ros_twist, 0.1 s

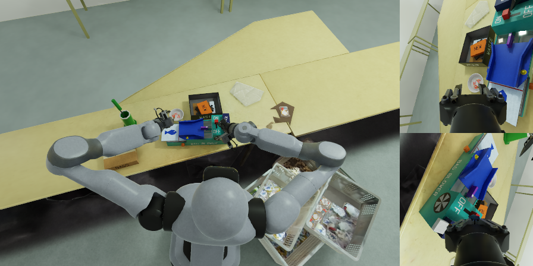R 541 -22 167, 58 40 -71, 48 54 69, 0. L 553 250 211, 72 -17 -67, -67 -39 -63, 45. Camera -95 41 1249, 46 3 -89, 6 -100 0

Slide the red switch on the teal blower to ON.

right_twist: {linear: {x: -0.163, y: -0.038, z: 0.109}, angular: {x: 0.00, y: 0.00, z: 0.00}}
right_gripper: {position: 0.000}
left_twist: {linear: {x: 0.000, y: 0.000, z: 0.000}, angular: {x: 0.00, y: 0.00, z: 0.00}}
left_gripper: {position: 0.046}
